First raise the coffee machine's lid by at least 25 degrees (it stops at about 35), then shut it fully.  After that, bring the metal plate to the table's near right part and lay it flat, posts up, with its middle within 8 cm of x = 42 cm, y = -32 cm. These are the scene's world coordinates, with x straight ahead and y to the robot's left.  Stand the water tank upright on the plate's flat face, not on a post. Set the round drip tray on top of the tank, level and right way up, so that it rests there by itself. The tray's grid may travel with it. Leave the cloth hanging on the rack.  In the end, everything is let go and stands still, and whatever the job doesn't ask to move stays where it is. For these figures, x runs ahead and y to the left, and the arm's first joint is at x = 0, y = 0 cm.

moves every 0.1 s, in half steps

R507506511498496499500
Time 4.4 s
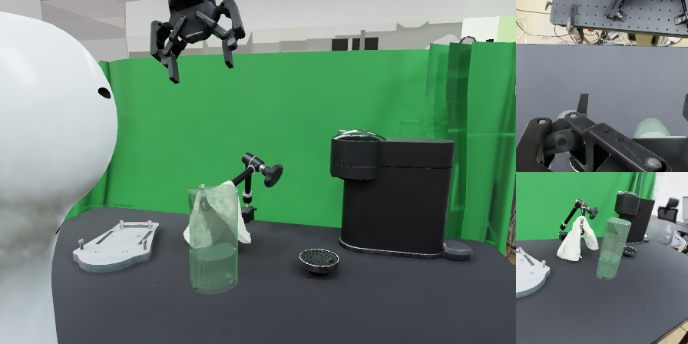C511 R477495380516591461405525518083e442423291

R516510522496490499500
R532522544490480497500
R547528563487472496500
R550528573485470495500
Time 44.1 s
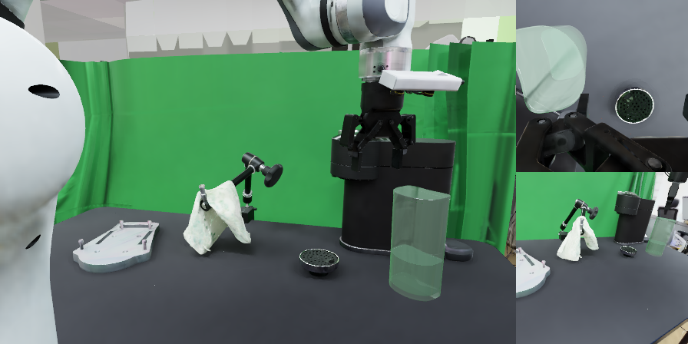C511 R555537406501600499406501467083e473433327

R392506478501514503500
R382508481501516503500
R399510481501512503500
R397510482502512501500
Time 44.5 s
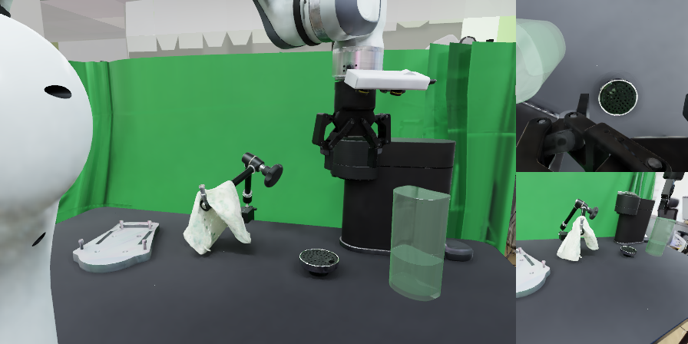C511 R541536407500600500403500475083e467429323

R394512483500512500500
R385514487500514500500
R400512485499512502500
R398514484501512503500
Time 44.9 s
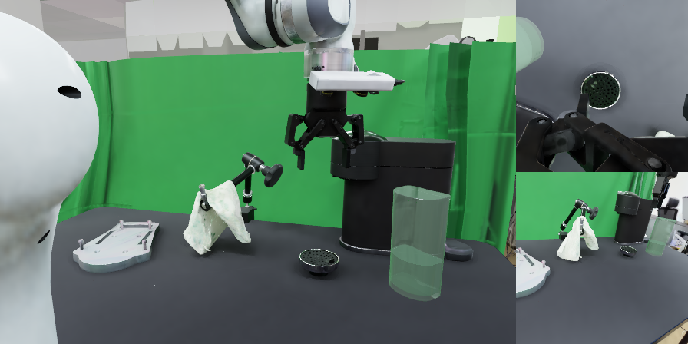C511 R529537409501600500402501481083e463427319

R398516484501514503500
R390518488500516500500
R406516487500512500500
R403518488500512500500
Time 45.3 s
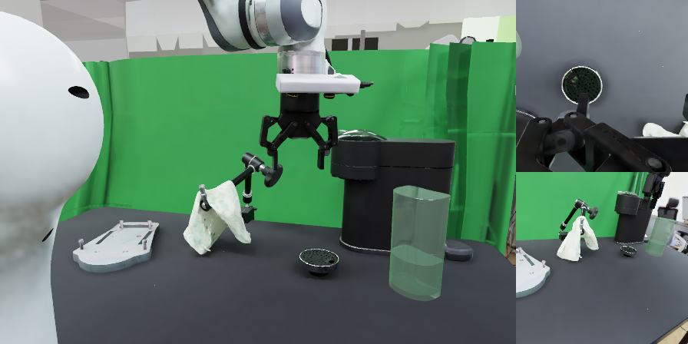C511 R517538411501600500401501489083e459426317

R401518488499514502500
R394520490499516502500
R410520486499512502500
R409520488500512500500
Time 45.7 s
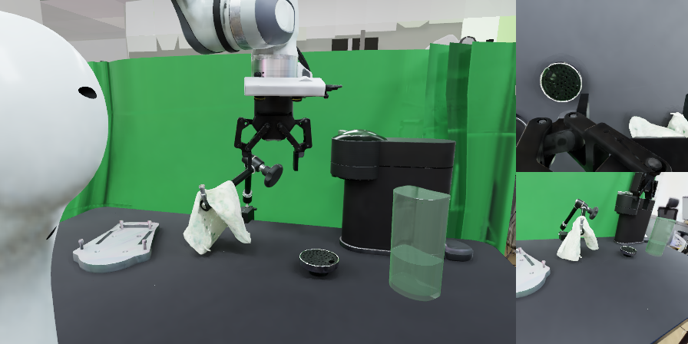C511 R504539414501600500400501496083e456425316

R407522489500514500500
R397524493500516500500
R413522489499512502500
R413524489499512502500
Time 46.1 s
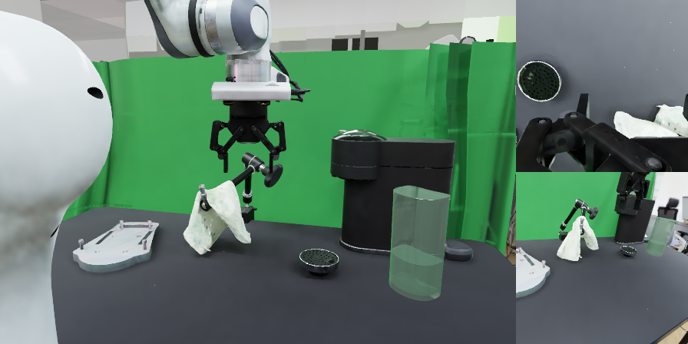C511 R492541417501600500400501503083e454425315

R413526491499514502500
R403528494499516502500
R417526490499512502500
R414528492499512502500
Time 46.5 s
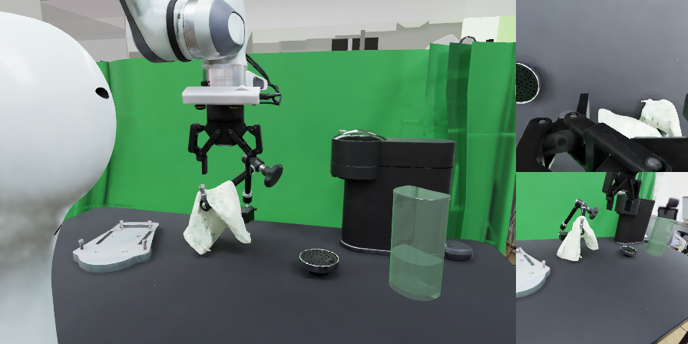C511 R481542420501600500400501509083e452425316

R415532496499514502500
R408536500497516501500
R422536496497514501500
R422540501497514501500
